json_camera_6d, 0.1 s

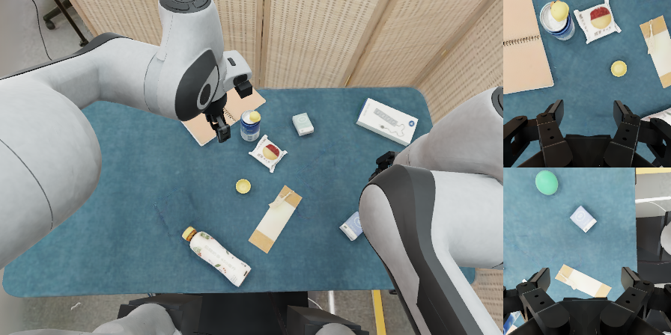R 253 69 551, -1 37 93, -10 92 -37, 85. L -87 -99 667, 0 39 92, 48 81 -35, 60. Camera 840, 2 -38 -93
{"right": {"position": [0.253, 0.069, 0.551], "rotation": [0.995, 0.094, -0.027, -0.097, 0.924, -0.371], "gripper": 0.085}, "left": {"position": [-0.087, -0.099, 0.667], "rotation": [0.880, -0.439, 0.182, 0.475, 0.809, -0.346], "gripper": 0.060}}

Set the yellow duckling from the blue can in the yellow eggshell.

{"right": {"position": [0.253, 0.069, 0.551], "rotation": [0.995, 0.094, -0.027, -0.097, 0.924, -0.371], "gripper": 0.085}, "left": {"position": [-0.063, -0.126, 0.695], "rotation": [0.826, -0.516, 0.228, 0.564, 0.763, -0.316], "gripper": 0.060}}
